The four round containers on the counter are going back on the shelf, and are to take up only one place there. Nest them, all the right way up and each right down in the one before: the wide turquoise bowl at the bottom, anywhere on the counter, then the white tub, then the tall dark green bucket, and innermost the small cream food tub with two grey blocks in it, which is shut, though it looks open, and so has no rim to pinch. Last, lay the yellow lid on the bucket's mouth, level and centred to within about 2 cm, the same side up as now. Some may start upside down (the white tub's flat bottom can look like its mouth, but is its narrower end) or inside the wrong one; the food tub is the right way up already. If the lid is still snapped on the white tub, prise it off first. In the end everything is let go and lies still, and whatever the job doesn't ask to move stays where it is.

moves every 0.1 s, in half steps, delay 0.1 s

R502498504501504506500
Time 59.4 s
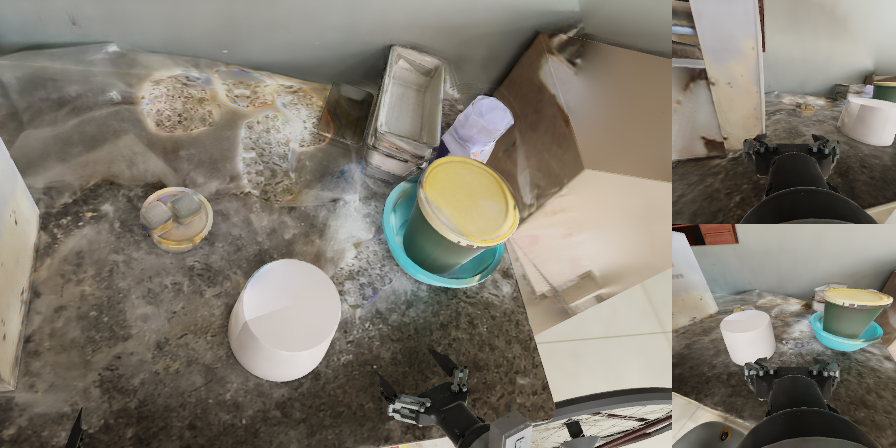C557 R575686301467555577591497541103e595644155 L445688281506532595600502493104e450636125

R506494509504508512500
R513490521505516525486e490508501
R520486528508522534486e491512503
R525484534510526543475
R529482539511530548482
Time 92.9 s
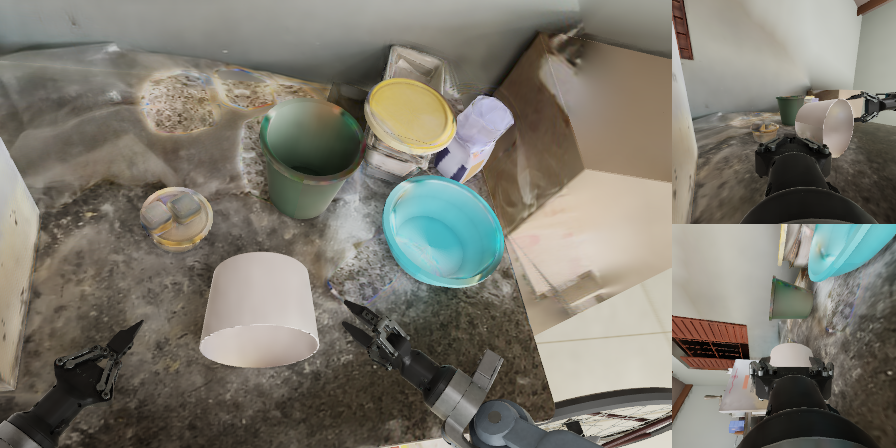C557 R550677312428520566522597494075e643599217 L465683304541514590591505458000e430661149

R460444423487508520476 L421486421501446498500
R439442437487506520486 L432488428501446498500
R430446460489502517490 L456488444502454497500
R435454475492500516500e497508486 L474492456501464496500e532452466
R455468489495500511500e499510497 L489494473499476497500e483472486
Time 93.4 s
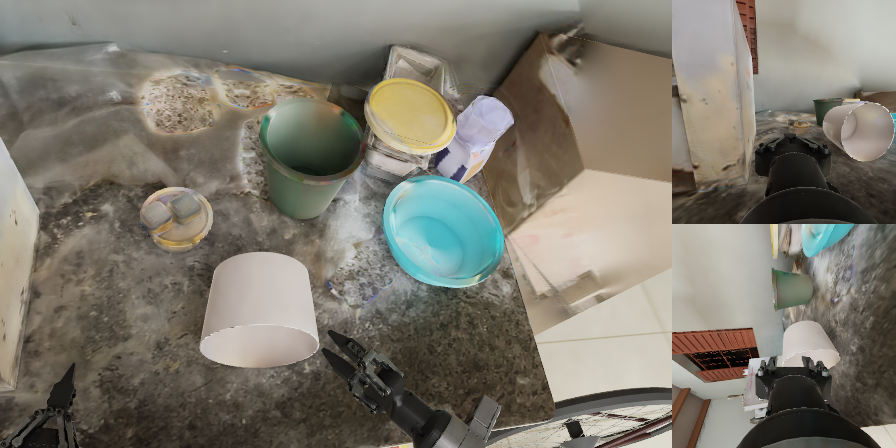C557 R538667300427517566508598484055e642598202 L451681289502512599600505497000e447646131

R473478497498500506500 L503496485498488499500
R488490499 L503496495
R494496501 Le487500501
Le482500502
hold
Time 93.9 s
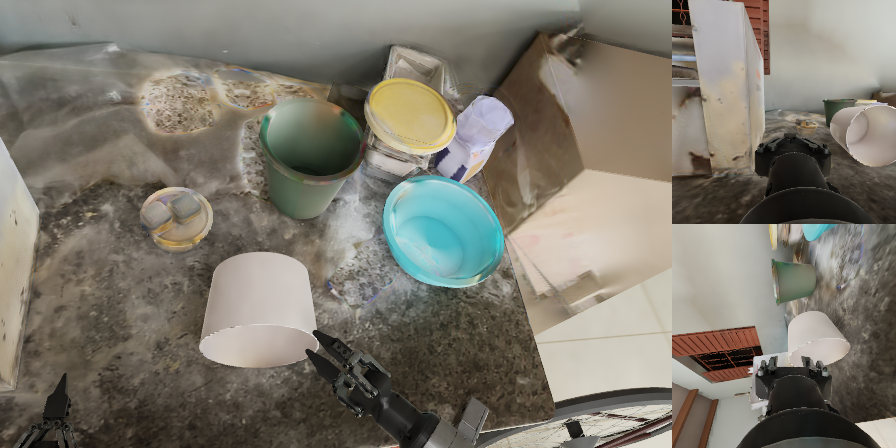C557 R534664299427516566505598483055e642600202 L451680287497513599600504502000e445643129

hold
hold
hold
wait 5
R489500502500504500500
R481502504500508500500
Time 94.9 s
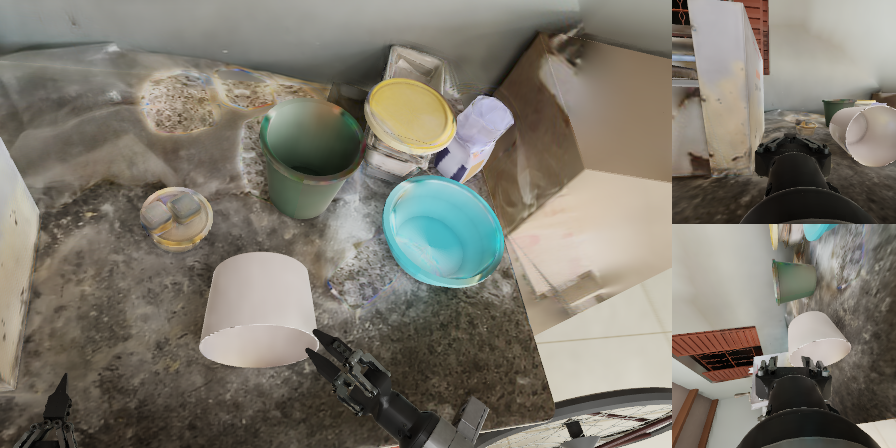C557 R534665300428516568506598483055e642599209 L452680287497513599600504502000e444643129

R456502509499510502500
R441506516501512503500
R432506526502506501500
R433512535
R443510534
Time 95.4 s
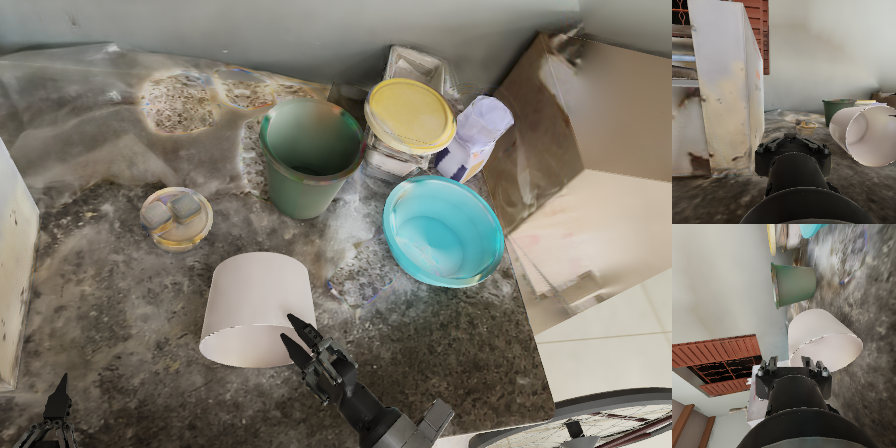C557 R522666307434515574503598483055e641599241 L452680287497513599600504502000e444643129

R457510532
R476506522e496532509
R488504514e503526492
R498502506500502500460
R501500503500502500460
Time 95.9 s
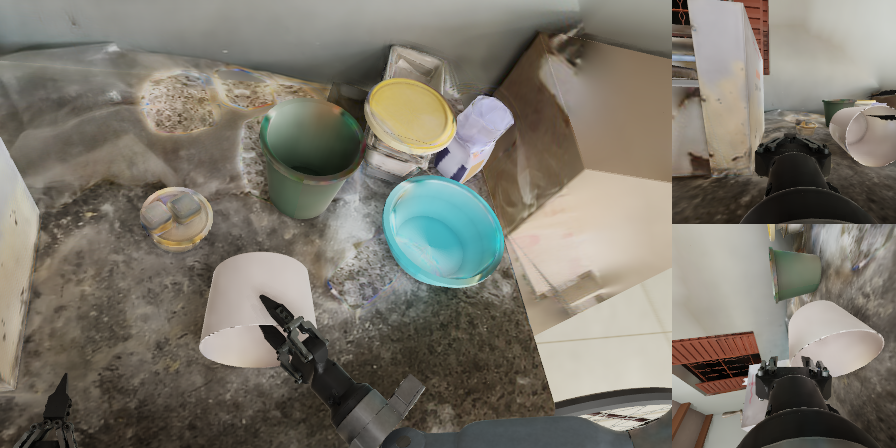C557 R515667312434515573504598483045e636601257 L452680287497513599600504502000e444643129

R500500500500502500460
R498500499500500500474
R498498499499498502486
R498498499501500503494
R502498501502500501494
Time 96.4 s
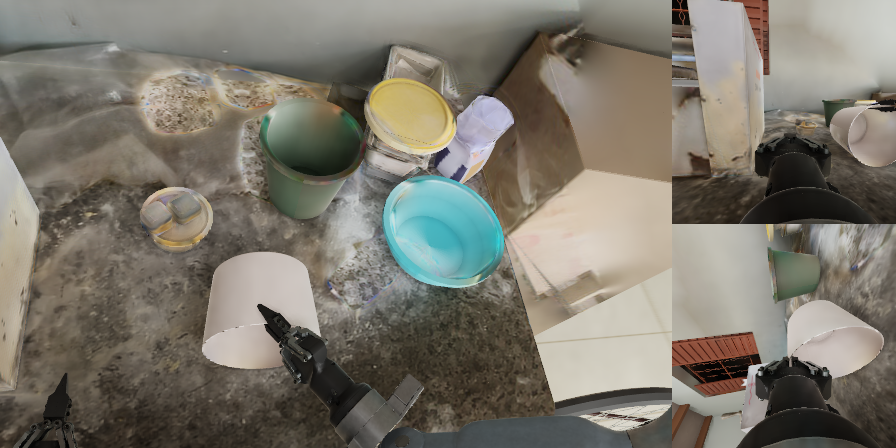C557 R515668312434515574503598482006e636602257 L452680287497513599600504502000e444643129

R498500499500500500494
R502490501
R502480501
R506466502507494497494
R511454502512490496494e530488419
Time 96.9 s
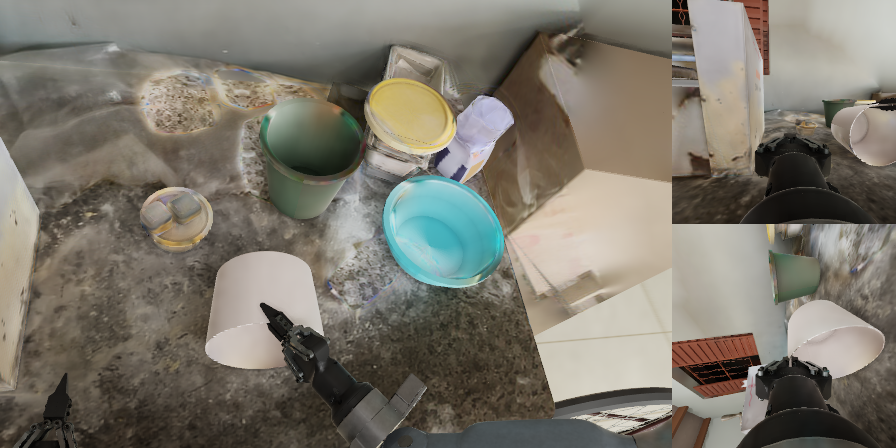C557 R516664312432516572506599484006e639601248 L452680287497513599600504502000e444643129

R530456513521486490494e533492390
R538458516528480487494
R554470524534478482494
R560480526536476478494
R563486528536476476494
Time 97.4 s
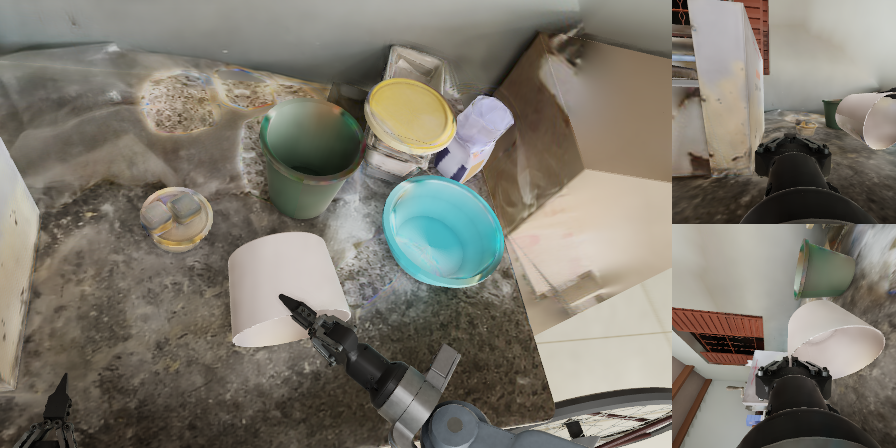C557 R526657314419510558522597513006e644600226 L452680287497513599600504502000e444643129

R563486528534474475494
R563486528533474472494
R563488528533476472494
R563488528532476471494
R562488527530476470494
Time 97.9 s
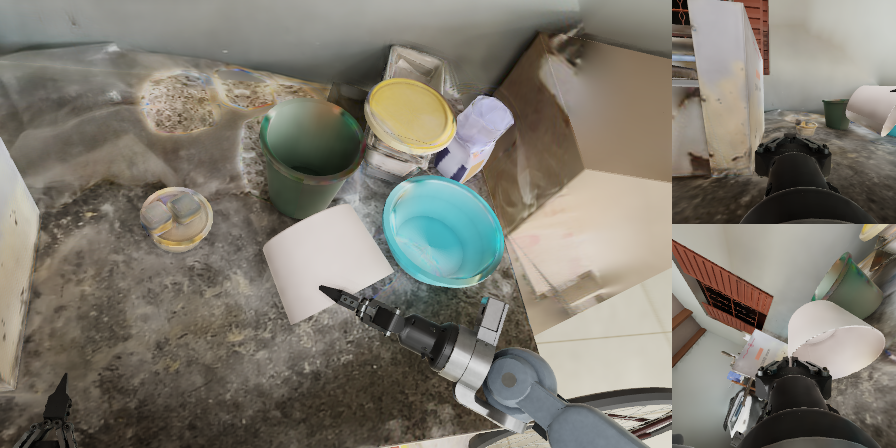C557 R538656317411518542537583543006e644602218 L452680287497513599600504502000e444643129

R562486530530476470494
R560488528528476468494
R559488530528476466494
R558488529528476466494
R554488531525476466494
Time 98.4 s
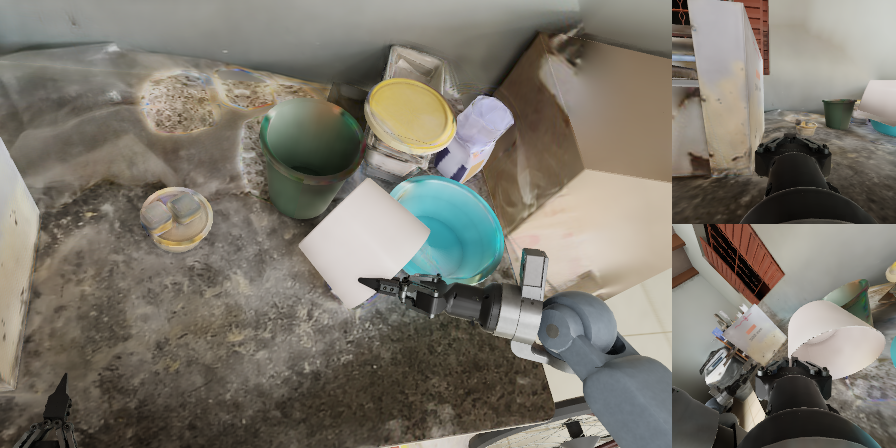C557 R553655322411537527545556570006e644603221 L452680287497513599600504502000e444643129

R553490533523476465494
R552488534524476463494
R550490533523478462494
R547490534520478463494
R544490534518478462494
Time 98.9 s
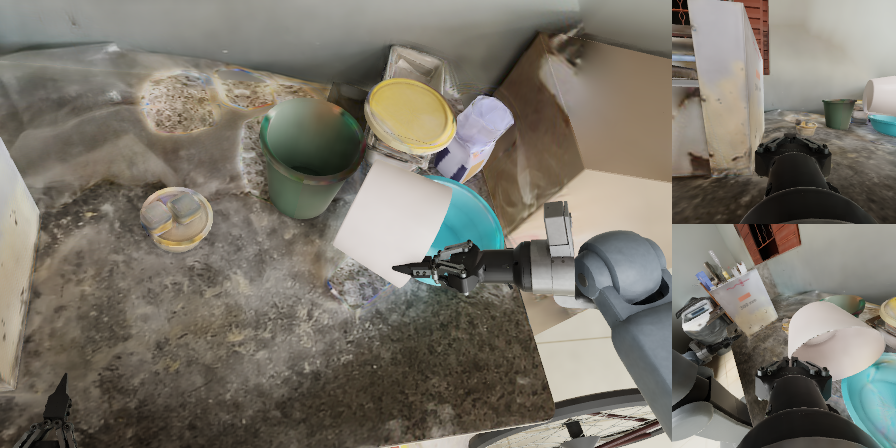C557 R566656329424563518541525588006e643600229 L452680287497513599600504502000e444643129

R545492537519478460494
R544494534519478460494
R543494533518478459494
R543494533515478460494
R541494532515478460494
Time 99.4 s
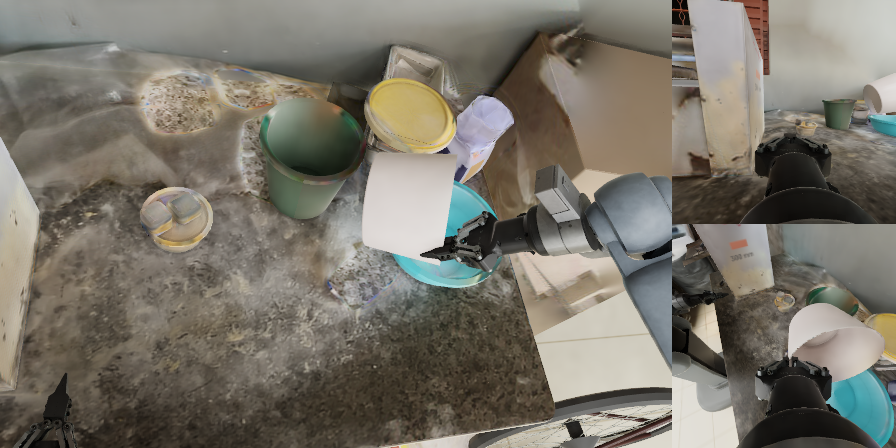C557 R579656337453586517525495597006e642596240 L452680287497513599600504502000e444643129

R544496532516478458494
R543494529515478457494
R542496528512478457494
R543498526512476457494
R545500523512476457494
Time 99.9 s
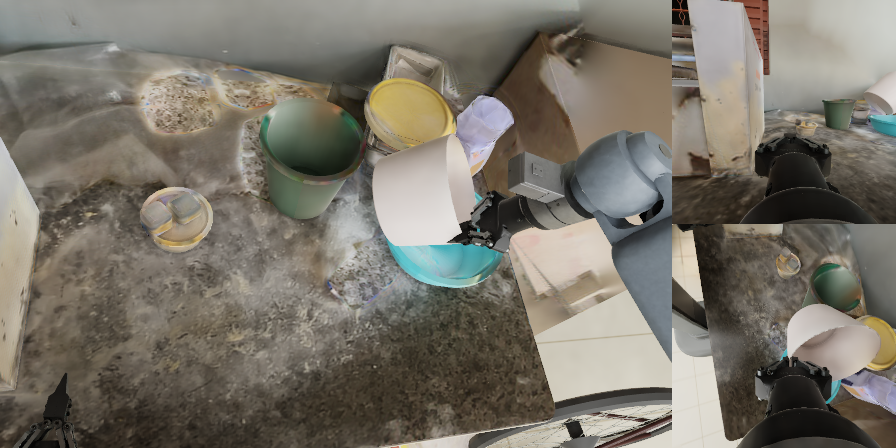C557 R591657344483596521503479598006e639592247 L452680287497513599600504502000e444643129

R544498520512478457494
R543498519509478458494
R542498516507476457494
R545500516506476458494
R543500512507478461494e493472507
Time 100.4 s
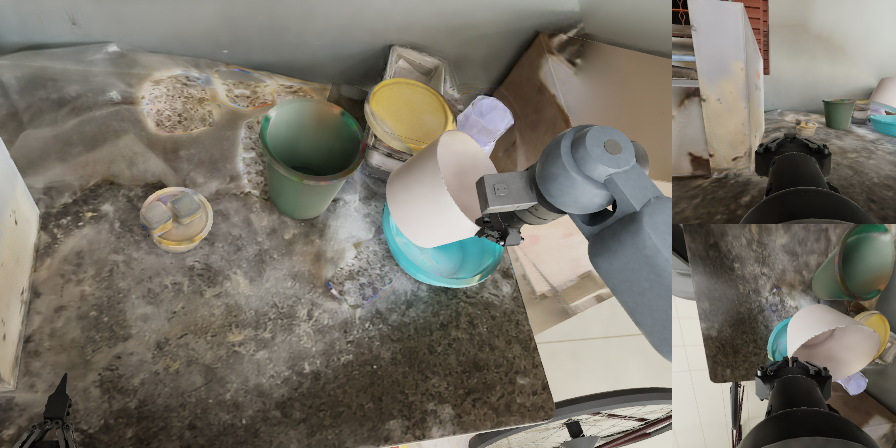C557 R604657349516595529474476593006e638588251 L452680287497513599600504502000e444643129

R541500511506480463494e494470506
R537494510505482465494
R533496508502484468494
R530498506501484469494
R528498504502484472494
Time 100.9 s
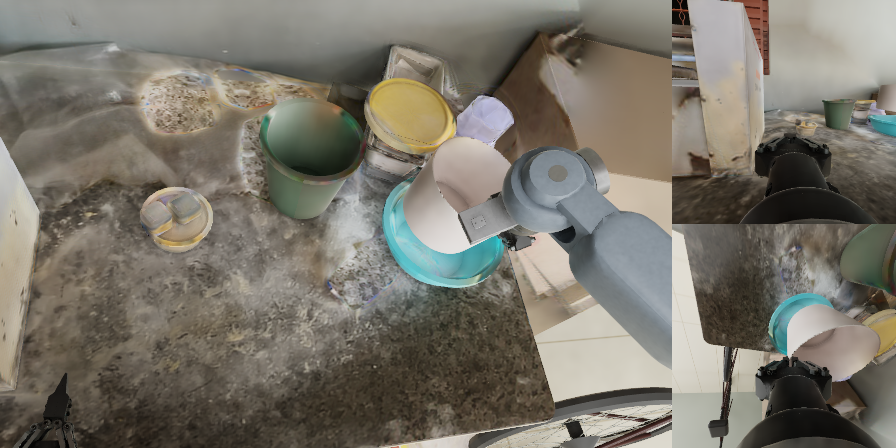C557 R615657351539585536454484587006e637584252 L452680287497513599600504502000e444643129

R524496504501486477494
R521498502499490480494e493478503
R516498501500494486494e493474503
R511494505502494489494
R504494505503498495494
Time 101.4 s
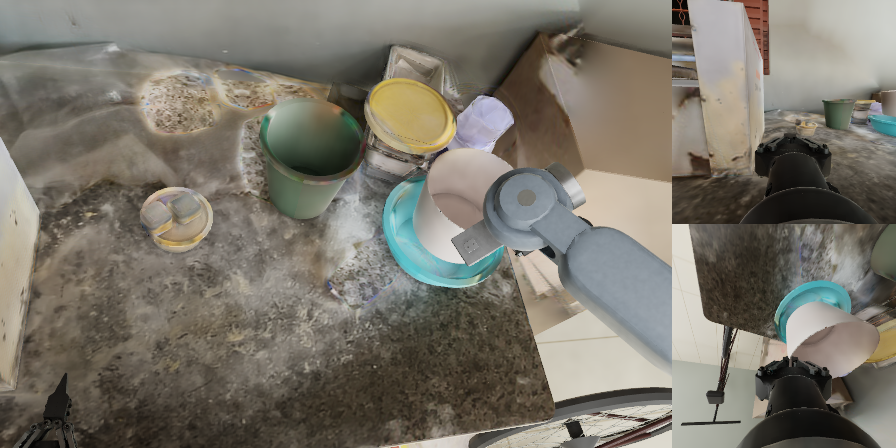C557 R620657351548578540444493583006e636581252 L452680287497513599600504502000e444643129

R501496503
R501496503
hold
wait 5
R501506506499500504495
R503516509500500507495
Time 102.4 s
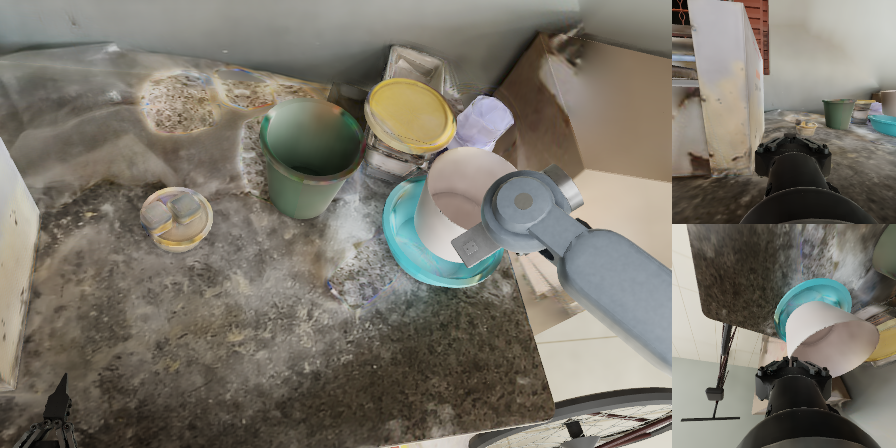C557 R620657352548578541444491582006e636582252 L452680287497513599600504502000e444643129

R510538514499500512495
R513558513498500513495
R512574508498502511495e497502508
R508584503498502506495e493498517
R505580496
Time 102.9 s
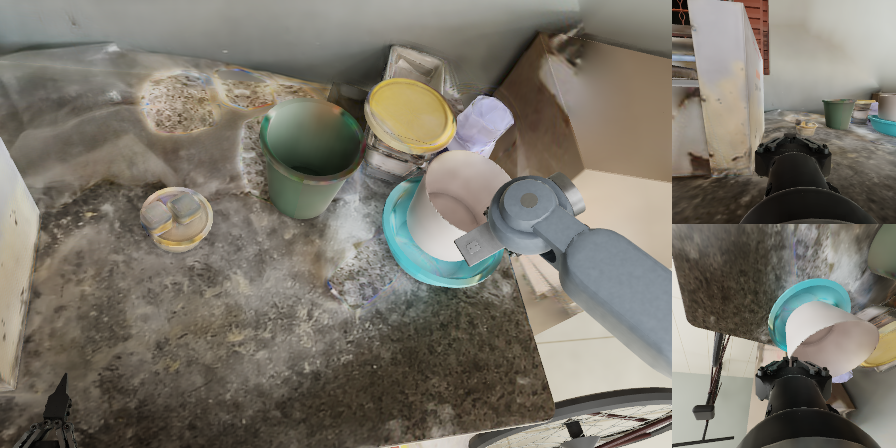C557 R621670355541581541445486582006e636583253 L452680287497513599600504502000e444643129

R503574495
R501556496
R502542494
R501524496
R501516496
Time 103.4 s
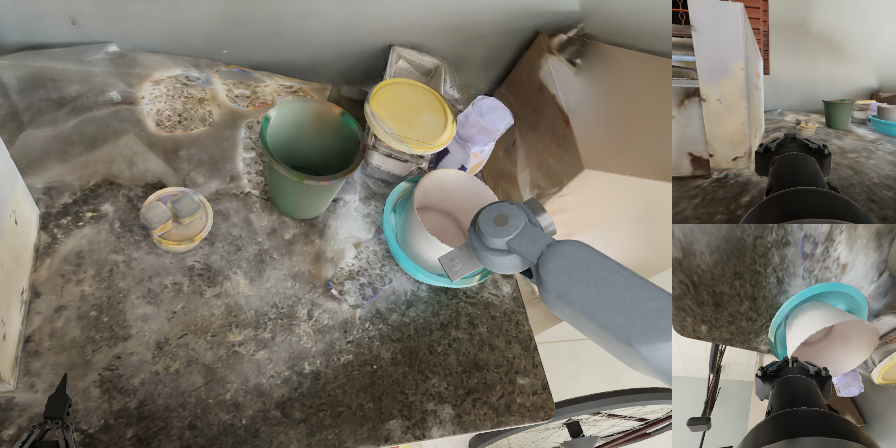C557 R622682355541582540445487583006e634583257 L452680287497513599600504502000e444643129

R498508499
R499506497
R499506497
R499506497
R499504497
hold
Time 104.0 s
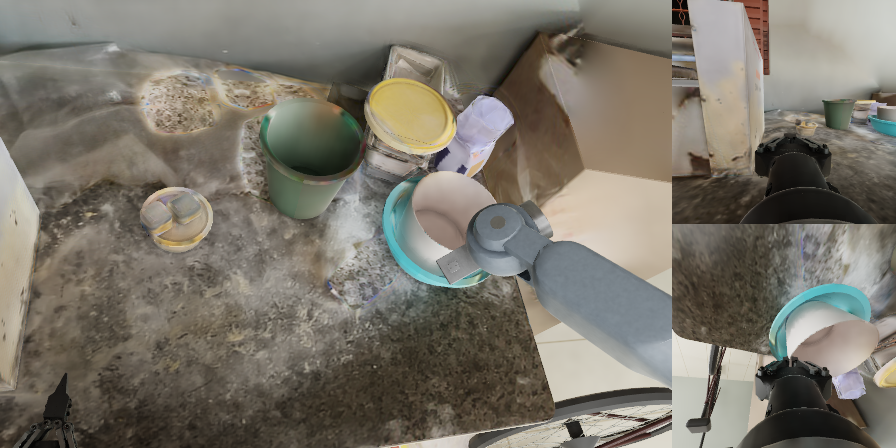C557 R621683355541582540445487583006e634584258 L452680287497513599600504502000e444643129

hold
hold
R500502500500500500530
R500502500500500500530
R501502498500500500524
R501502498500500500507
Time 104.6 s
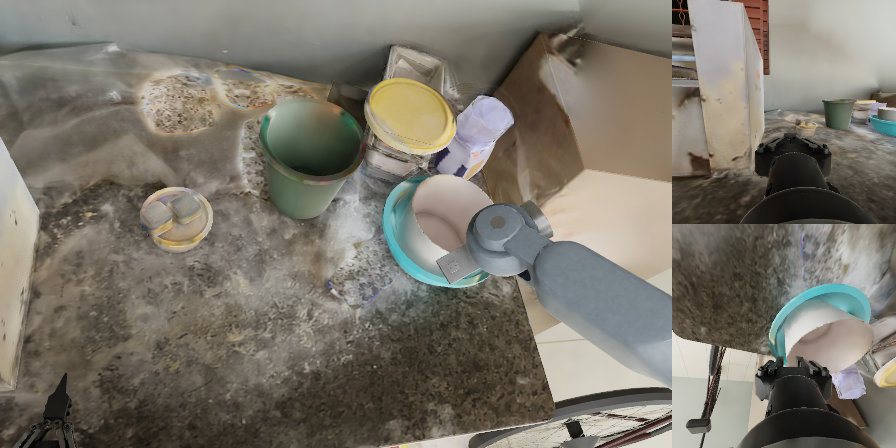C557 R621683355541582540445487583033e634584257 L452680287497513599600504502000e444643129

hold
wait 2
R498492496
R494484494
R489464491
R486450486
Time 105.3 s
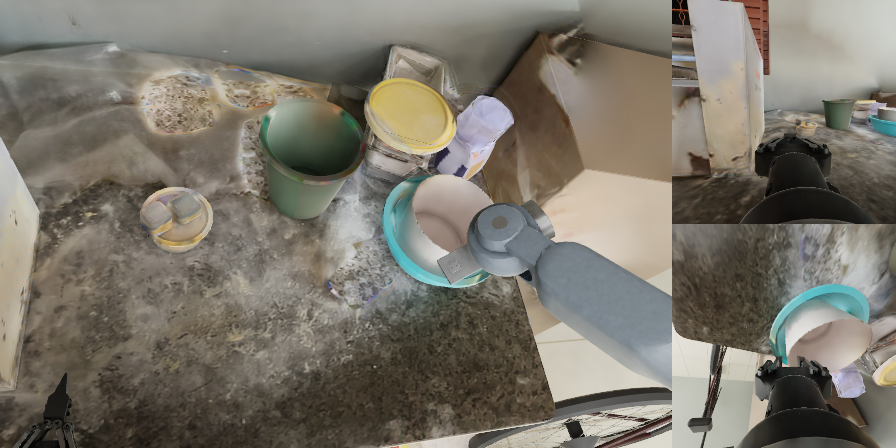C557 R621680353542582540446487583034e635583256 L452680287497513599600504502000e444643129

R470436492500496500500
R459430497500492500500
R436438513503484499500
R418450525503480499500
R399468536501474498508
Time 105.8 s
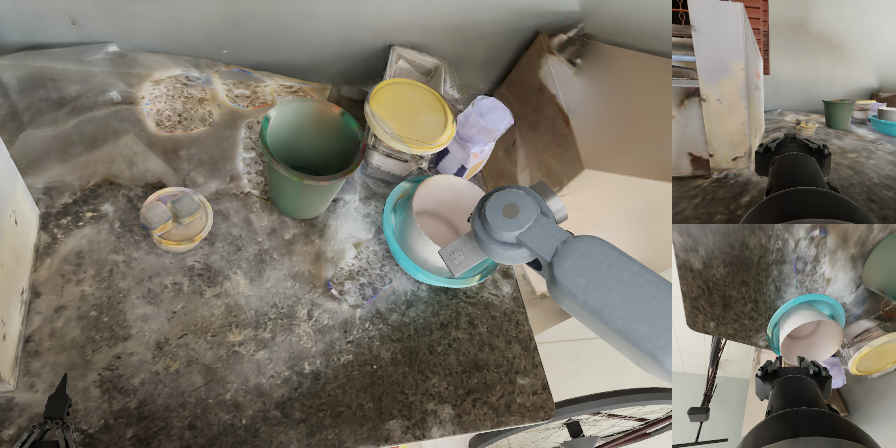C557 R607665355537581545437487576035e632579257 L452680287497513599600504502000e444643129

R390476546504468498508
R383488545502466497510
R383490542501468498506e449460558
R383490545501470498506e447464558
R390488546502470497500
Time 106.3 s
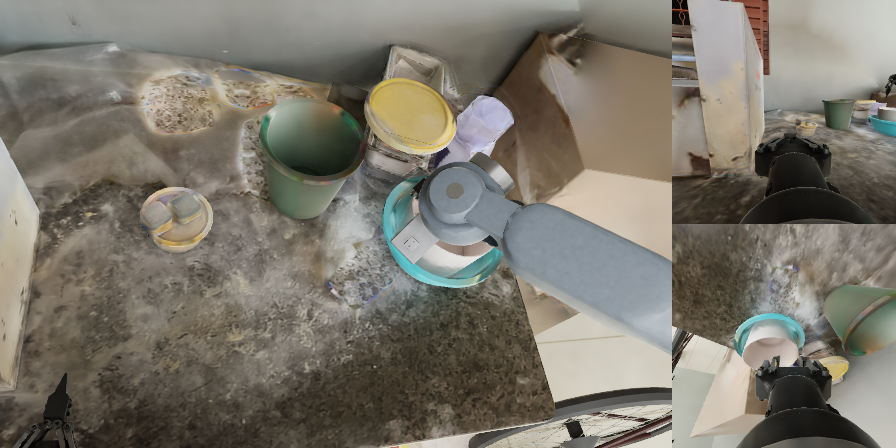C557 R581662366526579555419486557046e623571268 L452680287497513599600504502000e444643129

R391492545502470497500
R393494541502472497500
R412496535502478497500
R428498529504482498500
R453500519501488498500
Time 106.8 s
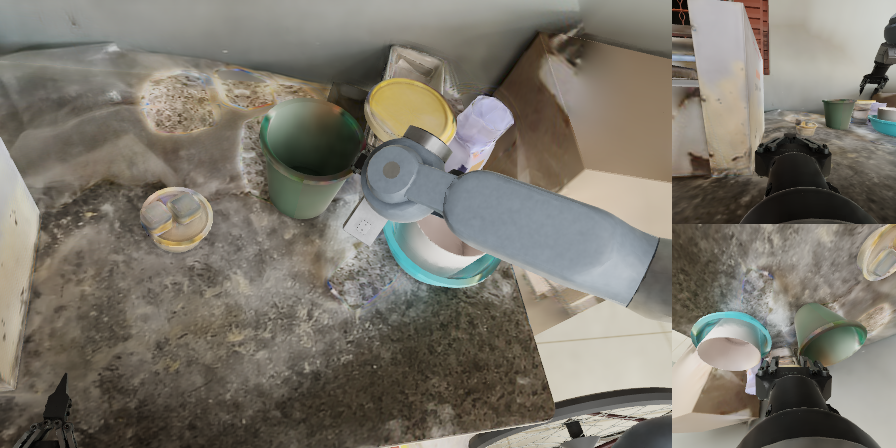C557 R556660375514577562408487537048e612567279 L452680287497513599600504502000e444643129

R471500512500492500500
R488498507
R496500502
hold
hold
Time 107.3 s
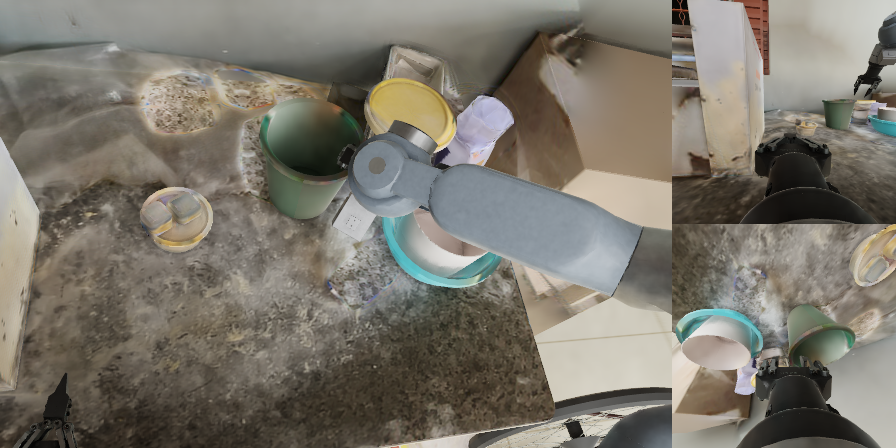C557 R553660377512577562407487534048e608568283 L452680287497513599600504502000e444643129

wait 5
R502510508499500497500
R503518517
R508534534499500494500
R514548548500500493500
R517550547500502493500
R517544540
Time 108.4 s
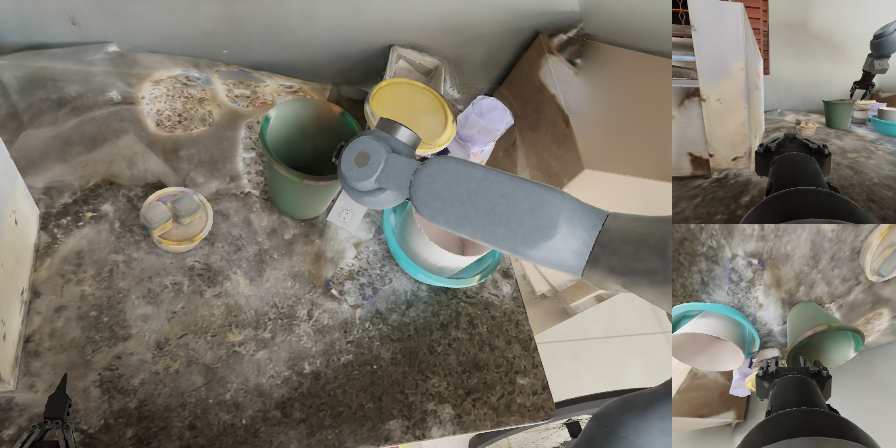C557 R554669385515577562406491534048e604570287 L452680287497513599600504502000e444643129

R510526528
R509516516
R504506508501500498460
R503502502501500498460
R502500501500500500462
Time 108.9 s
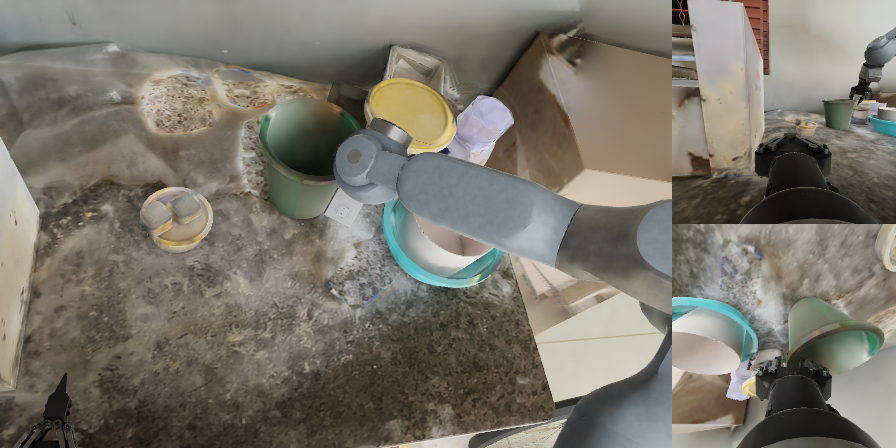C557 R555673389516577562407492534018e602573290 L452680287497513599600504502000e444643129

R503500499500500500481
R504500501500500500494
R503500499500500500493
R503500499500500500493
R503490499
R504480498
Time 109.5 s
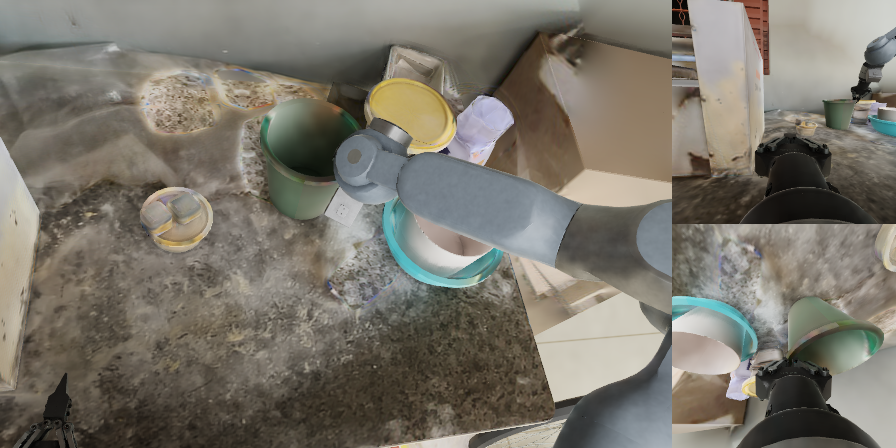C557 R556672388516577562406492534007e603571288 L452680287497513599600504502000e444643129

R512454493
R519434486500504500494
R534408475502506501494
R541398465503506502494
R557392454505510503494
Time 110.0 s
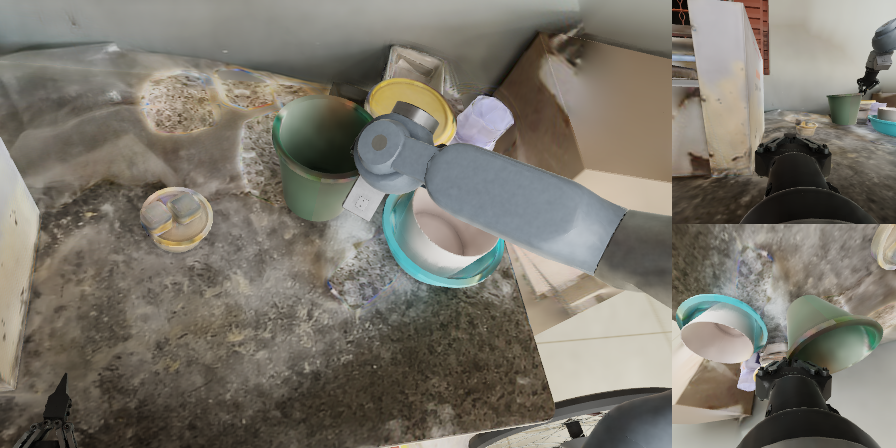C557 R565654381519577561408492539006e611567278 L452680287497513599600504502000e444643129

R564394447502510504494
R574400446502512504494
R579404450505512503494
R593424451503514502494
R600438454502516504494
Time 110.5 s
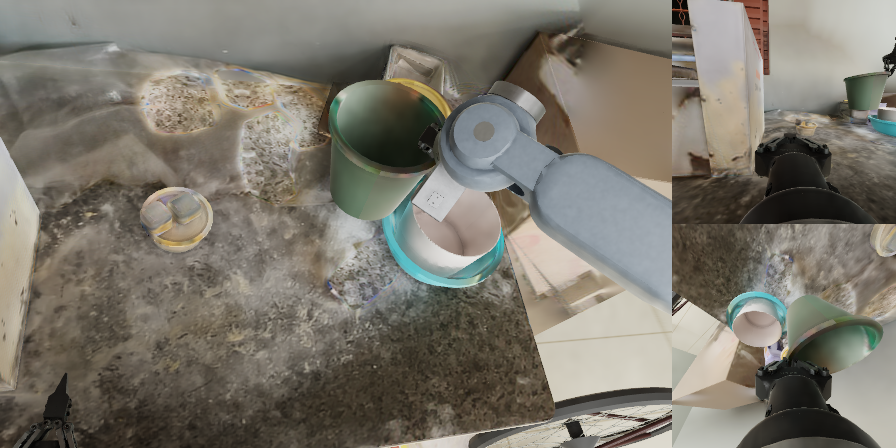C557 R584635369524577559413491548006e626567261 L452680287497513599600504502000e444643129

R612458459503516502494
R619472466505516503494
R617490470503516502494
R615496476503516502494e533550443
R596498482502512501494e523540455
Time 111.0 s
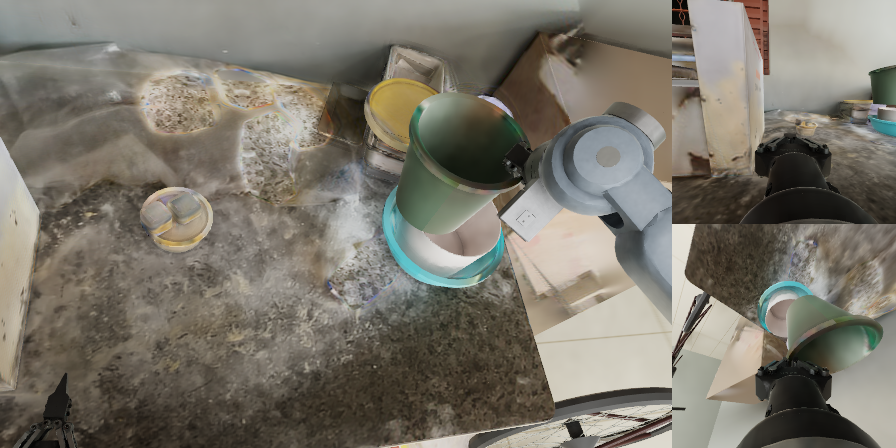C557 R613631359531577555420489560006e638578245 L452680287497513599600504502000e444643129

R580496489503510502494
R549494495503508502494
R531496497502506501494
R513492502
R508492503
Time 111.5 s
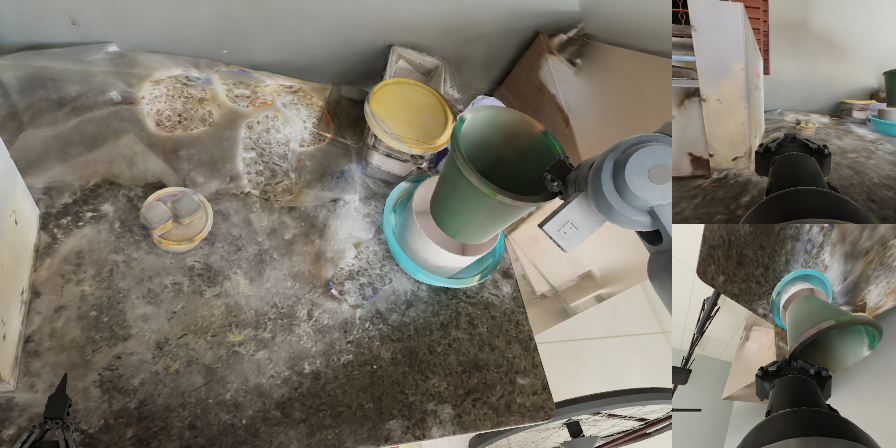C557 R625632357534577554424489564006e641585239 L452680287497513599600504502000e444643129

R502492504
R501492503
R501492503
R501492503
R501494503
hold
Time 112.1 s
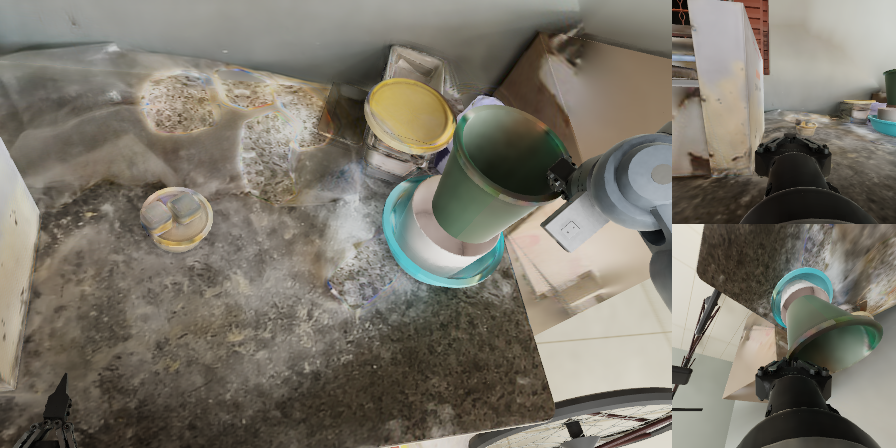C557 R625631357534577554424488564006e641586238 L452680287497513599600504502000e444643129

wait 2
R502508504501500503494
R502518508
R506544509502500504494
R506566509503500507494
R503584502500500507494
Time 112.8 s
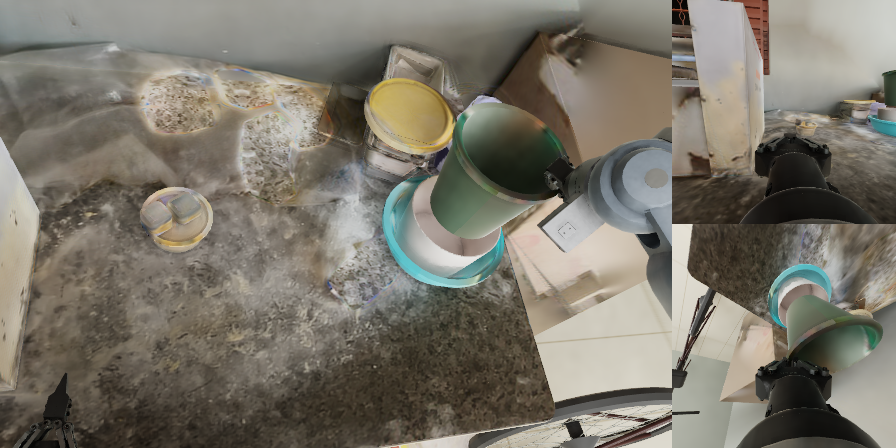C557 R626639360531576557425483563006e641588238 L452680287497513599600504502000e444643129

R501590498
R499594497
R499596494
R499588494
R497580493
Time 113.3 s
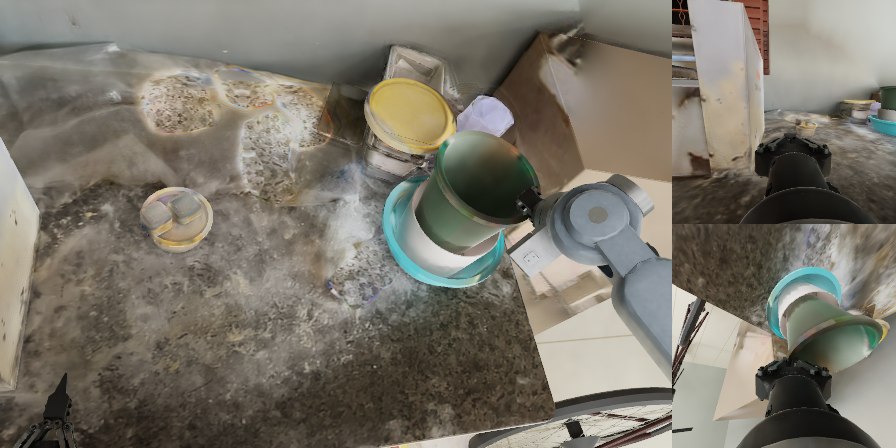C557 R626658361530577557425483564006e642591238 L452680287497513599600504502000e444643129

R499558494
R501542496
R501526498
R502518497
R501508498
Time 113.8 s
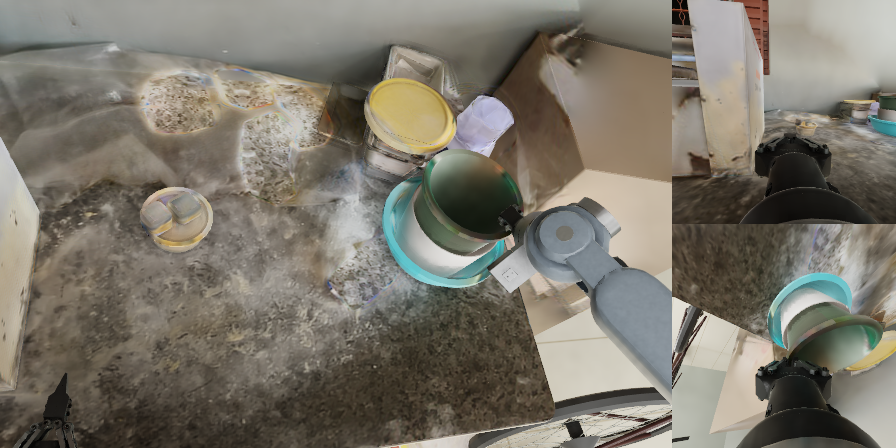C557 R626667360530577556425483563006e641590240 L452680287497513599600504502000e444643129

R499506497
R499504497
R499504497
R499504497
R499504497
R499504497
R499504497
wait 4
R500500500500500500529
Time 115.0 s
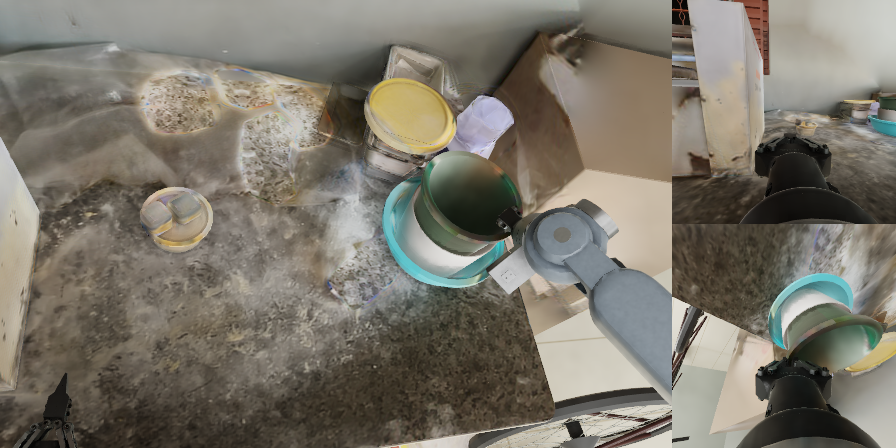C557 R626668360530577556425483563006e641590240 L452680287497513599600504502000e444643129

R500500500500500500529
R500502500500500500524
R501502498500500500507
hold
hold
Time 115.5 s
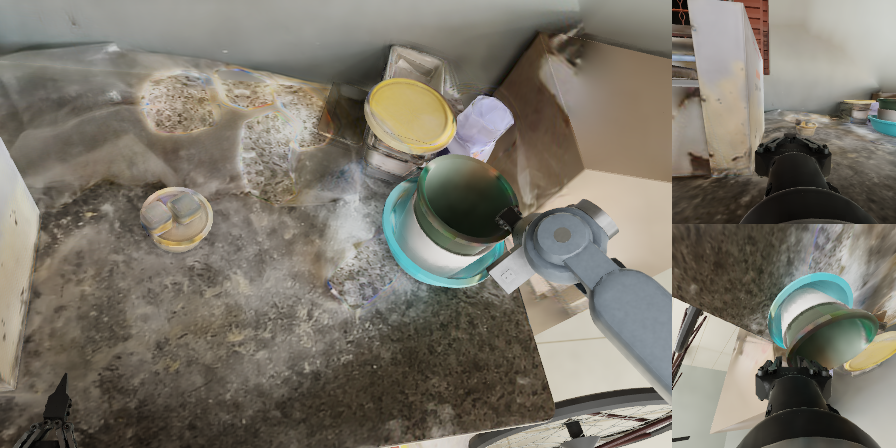C557 R626668360530577556425483564034e641590239 L452680287497513599600504502000e444643129

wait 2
R498492496
R496482492
R490460486
R485442483
R466440479503502509500
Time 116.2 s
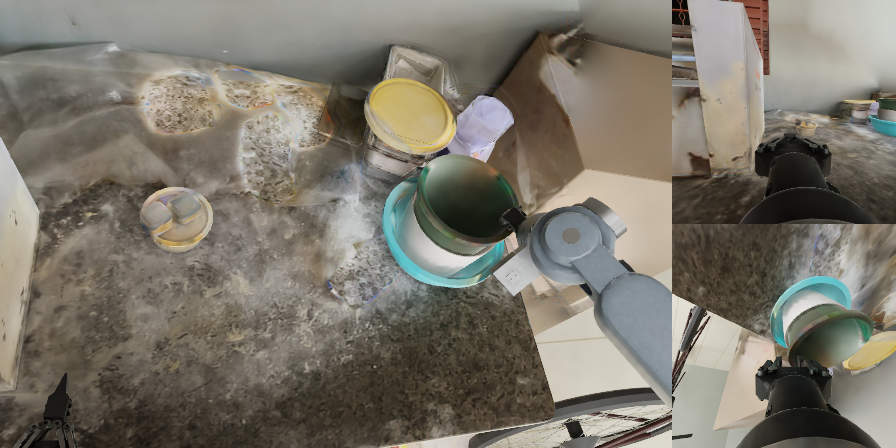C557 R625661357531577555425484564034e642594237 L452680287497513599600504502000e444643129

R450446474502504518500
R424474470502508533512
R405496473504512544512
R389526471503514553518
R377540475504514558512
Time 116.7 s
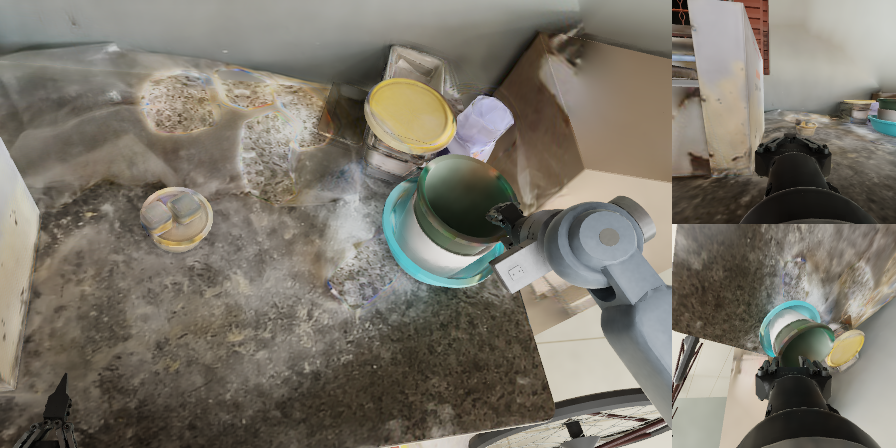C557 R602658349506583556443457570050e643600232 L452680287497513599600504502000e444643129

R373550478502516559518
R373556478499518559513
R377556483497518558518
R377562485497518558512
R380562489495518554517
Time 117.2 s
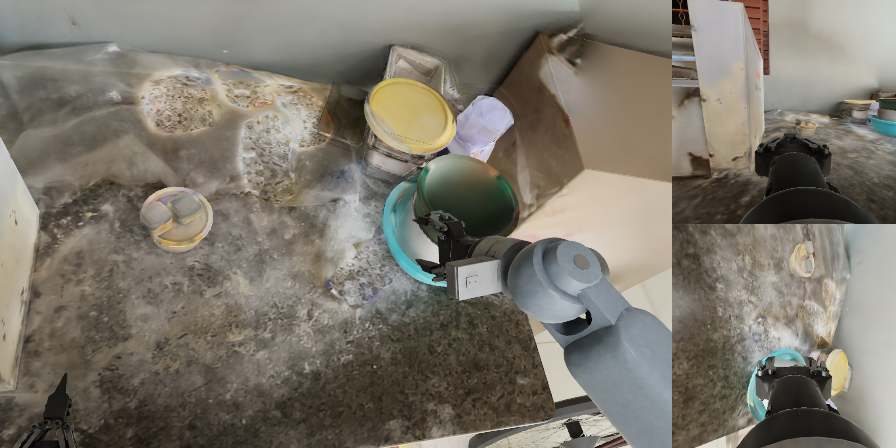C557 R572669346473577558482437575073e642600234 L452680287497513599600504502000e444643129

R381566488493518553512
R386566491493520550517
R384574487490520551512
R380570489488520550514
R381572490487520549508
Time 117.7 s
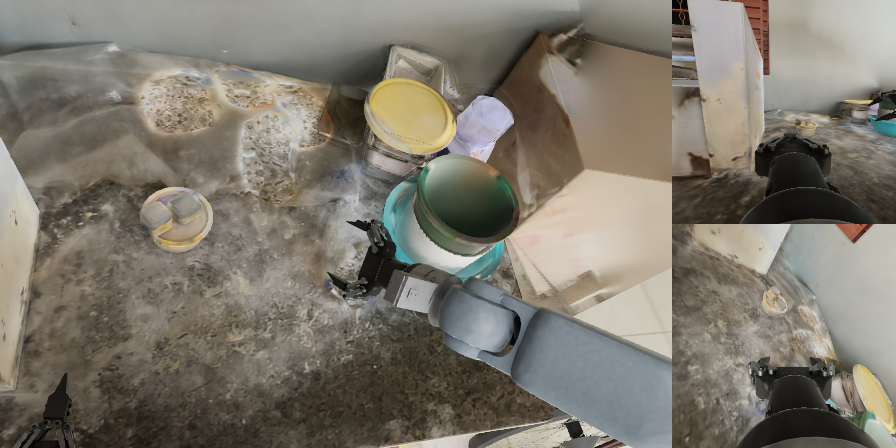C557 R537684346448558563532445577097e633589258 L452680287497513599600504502000e444643129

R379568494488522547507
R378568495485522548500
R376564494486522546500
R383560499485524543500
R391556494484524538500
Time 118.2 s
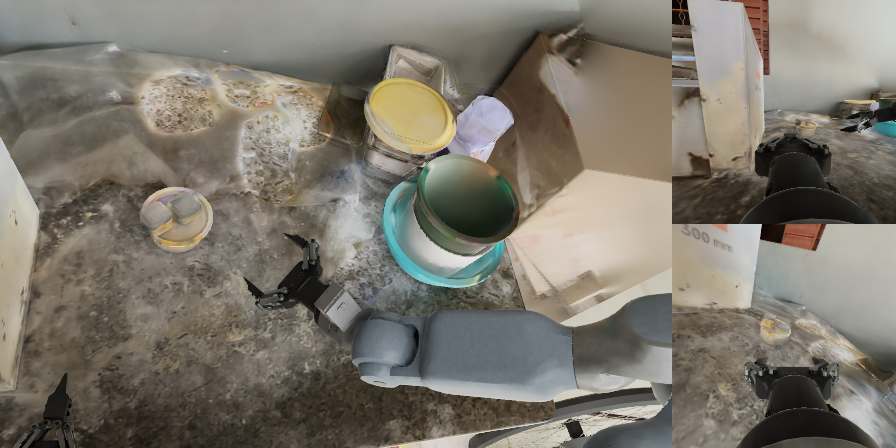C557 R509696346441542569563472572102e617600283 L452680287497513599600504502000e444643129

R398550497485522533500
R417540498488518528500
R435532500490516522500e423542543
R460522502493512514500e438514535
R468512500497504508500
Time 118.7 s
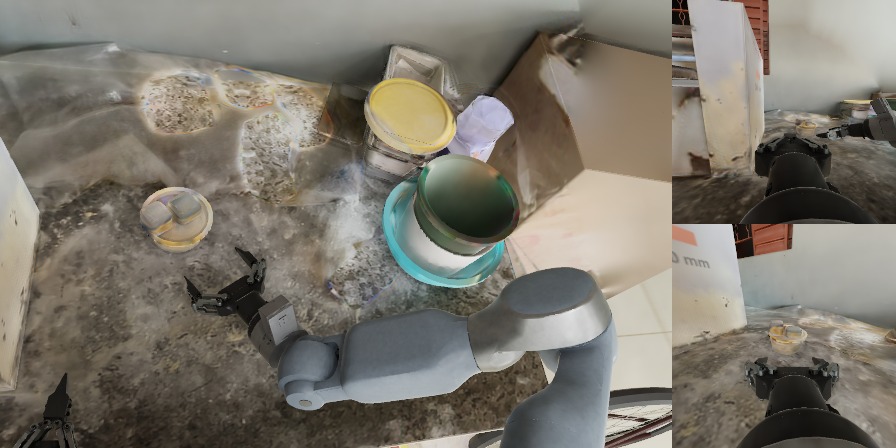C557 R489705345442536574578496563102e600616294 L452680287497513599600504502000e444643129

R492508504
R497506501
hold
hold
R496506509
R491510518
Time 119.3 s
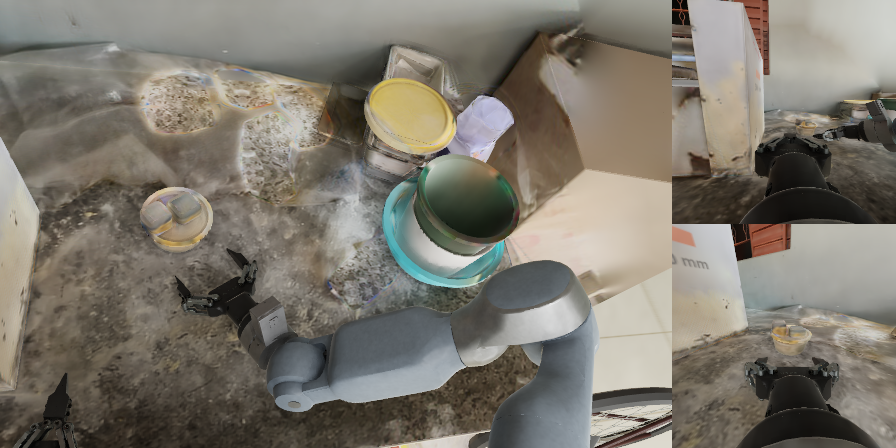C557 R488706346443536574579497562102e595617297 L452680287497513599600504502000e444643129

R481514535
R472518549e455498520
R467516557e447496525
R463508559
R469504554
